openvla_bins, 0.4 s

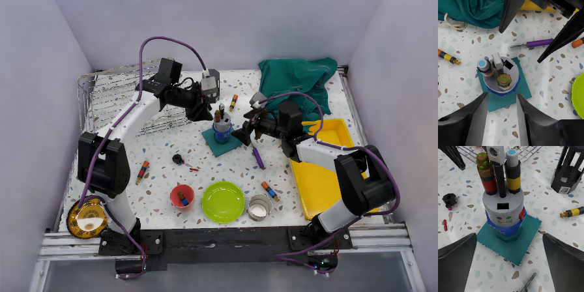R 70 -77 969, -83 -32 45, 52 -73 44, 83. L -29 -111 936, 84 13 53, 16 86 -48, 32. Camera 961, 0 -49 -87

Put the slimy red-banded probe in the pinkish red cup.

122 129 139 125 128 129 249 128 128 128 128 128 128 94
